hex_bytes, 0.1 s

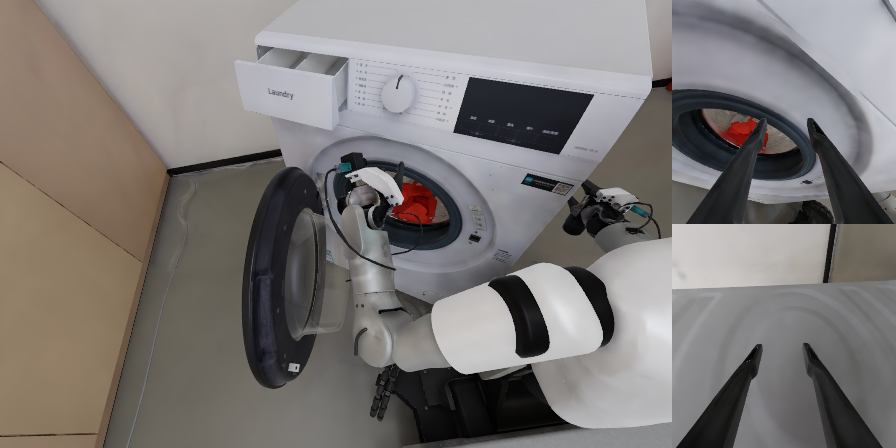R 521 593 499, -1 11 99, -2 99 -11, 41. L 63 417 418, 42 10 90, 76 -58 -28, 41. Camera 1081, -9 81 57, 99 11 0

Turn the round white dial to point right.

80080080080080080000098C8A47897F87DE9E6000
